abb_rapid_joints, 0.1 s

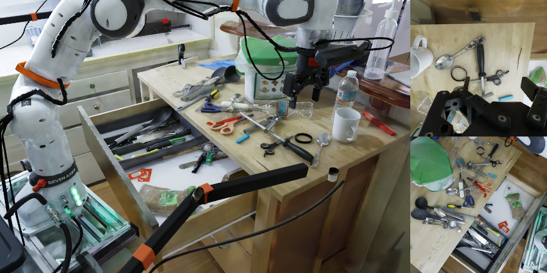R joints -25 36 -24 -66 12 100 -120, 546 -484 184, -1 -3 -100, -95 30 0, 88. Camera -248 -829 594, 62 57 -54, 67 -74 0
MoveAbsJ [-24.9,35.9,-24.3,-65.8,12.1,100.3,-120.0], vmax, fine, tool0;
g_MoveTo 87.9;

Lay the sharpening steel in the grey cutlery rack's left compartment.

MoveAbsJ [-24.7,35.8,-24.4,-66.4,11.8,100.9,-119.9], vmax, fine, tool0;
g_MoveTo 84.8;
